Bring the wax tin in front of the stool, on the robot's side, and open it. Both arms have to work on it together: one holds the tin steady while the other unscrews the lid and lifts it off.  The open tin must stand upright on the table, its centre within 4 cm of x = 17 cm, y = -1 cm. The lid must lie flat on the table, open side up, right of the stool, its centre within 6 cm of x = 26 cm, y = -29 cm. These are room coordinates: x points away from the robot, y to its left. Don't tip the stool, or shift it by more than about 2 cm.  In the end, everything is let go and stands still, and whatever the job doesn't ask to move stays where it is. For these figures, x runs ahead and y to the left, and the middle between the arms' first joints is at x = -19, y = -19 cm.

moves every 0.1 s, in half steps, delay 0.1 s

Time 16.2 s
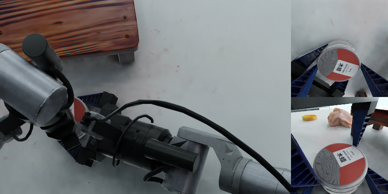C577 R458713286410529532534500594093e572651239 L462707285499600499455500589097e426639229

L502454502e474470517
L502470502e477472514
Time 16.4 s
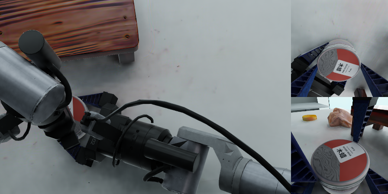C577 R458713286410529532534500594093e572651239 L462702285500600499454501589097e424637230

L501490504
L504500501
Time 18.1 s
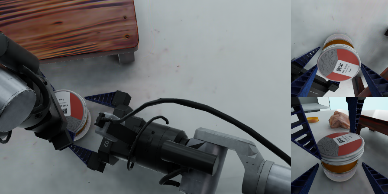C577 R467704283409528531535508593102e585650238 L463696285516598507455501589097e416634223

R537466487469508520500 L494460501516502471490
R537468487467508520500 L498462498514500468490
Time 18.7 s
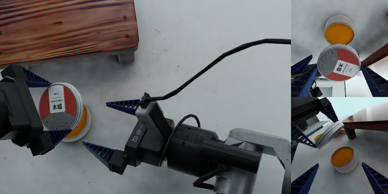C577 R479693280407519532537548580102e600644238 L464683285549584521458501591097e408632207

R536462493469508520500 L508464500514498470490
R536466493469508520500 L510466500514498468490
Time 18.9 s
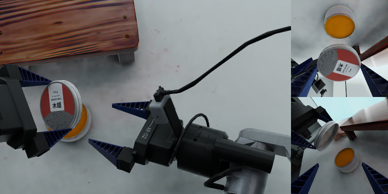C577 R483689280407515533535559573103e604642239 L465678285558577526459501591097e409633203

R534466492469508520500 L514466501514500468490
R534464492468508518500 L514468501512500470490
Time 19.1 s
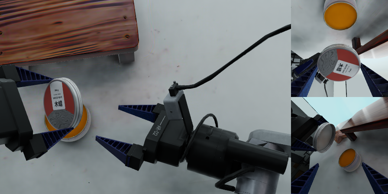C577 R486685280407511534532570564102e607639239 L467674285567568530459501591097e410635200

R534462494468508518500 L520470502513500468490
R531460496469508520500 L522472502513500468490
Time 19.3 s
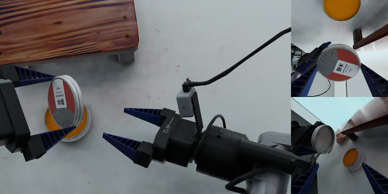C577 R490681280407509536528579554102e611637238 L469671286575558532460501592097e413637198

R531460498469508520500 L524474501513500468490
R529460500467508520500 L526476503514500468490
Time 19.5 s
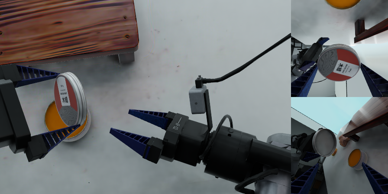C577 R493677280408506538523587544102e614635238 L472667286582546535461500592097e416641196

R522458502467508520500 L528480503512500470490
R517456505469506520500 L530482504512500470490
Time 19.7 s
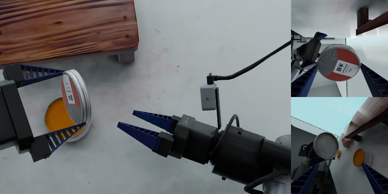C577 R495672280408504540518593531102e616633237 L475665286586535537461500592097e420644196

R511472504484504511500 L518492502508500481490
R500476508486504509500 L518496504505500483490
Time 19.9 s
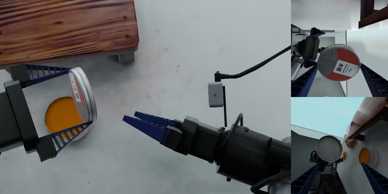C577 R496669281409502541513596524102e617631237 L478664287589526538461500592097e423646196

R496472511479506512500 L521492506508502481490
R496472511482506511500 L522494504508502481490
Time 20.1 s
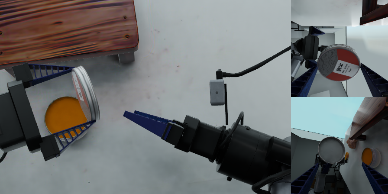C577 R496666282410501543509598517102e618631237 L480663287591519538461500592097e426648197

R499484506491502506500 L512496502504500489490
R495490505491502506500 L512500502502500490490
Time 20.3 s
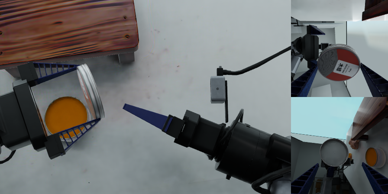C577 R495664283410501544507599512102e618631237 L481662288591514538461500592097e428649198

R491492506491502506500 L512498502504502491490
R488490508491502506500 L512500502504502491490
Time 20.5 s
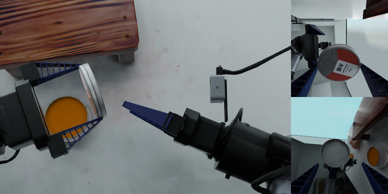C577 R495663283410500544504600508102e617632237 L482662288592510538462500592097e429650199

R491492506493502505500 L510498502504500493490
R493492507493502505500 L510500502502500492490
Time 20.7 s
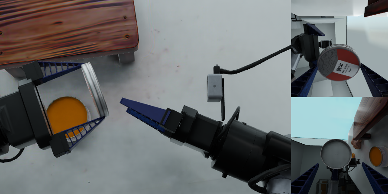C577 R493662284411500545503600506102e616633237 L483661289592507538462499592097e431650199

R493494505491502504500 L510500500504502493490
R493494505493502505500 L512500500504502493490
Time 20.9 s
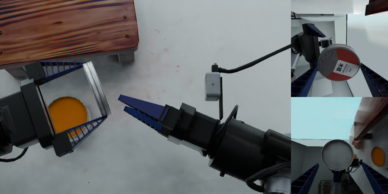C577 R493662285411500546501600503102e616633237 L484661289592504538462499592097e432651200

R495494505495502505500 L508500502501500494490
R497498504 L504500501
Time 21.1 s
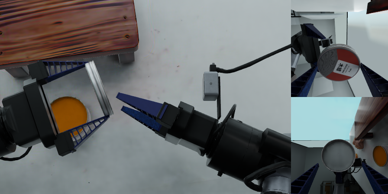C577 R492661285411499546499600501102e615634237 L485661289592501538462500592097e433651201

hold
hold
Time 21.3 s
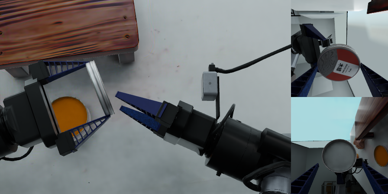C577 R492661285411499546499600500102e615634236 L485661289592501538462500592097e433651201

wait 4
R486500509
R474498517
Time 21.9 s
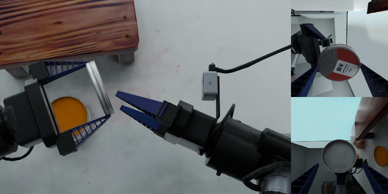C577 R491661286412499547499600500102e614635237 L485661289592501538462500592097e433651201

R472496519
R478496518
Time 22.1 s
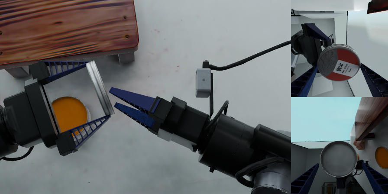C577 R488661287412499547499600500102e612636237 L485661289592501538462500592097e433651201

R483498513
R486498511
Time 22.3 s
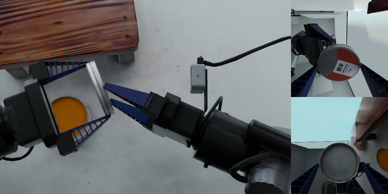C577 R486661289412499547499600500103e610637238 L485661289592501538462500592097e433651201

R486498507
R488496508
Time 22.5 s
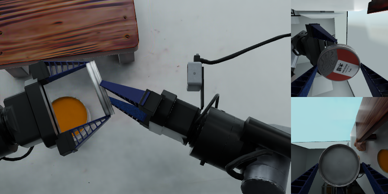C577 R485661290412499547499600500102e609638238 L485661289592501538462500592097e433651201

R490498508
R490498508
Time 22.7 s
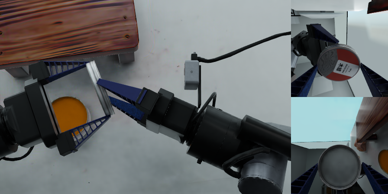C577 R484661290412499547499600500103e608639239 L485661289592501538462500592097e433651201

R489498506
R493498505500500500460
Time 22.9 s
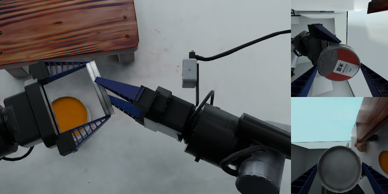C577 R483661291412499547499600500103e607639239 L485661289592501538462500592097e433651201

R498498502500500498460
R500500500500500498460
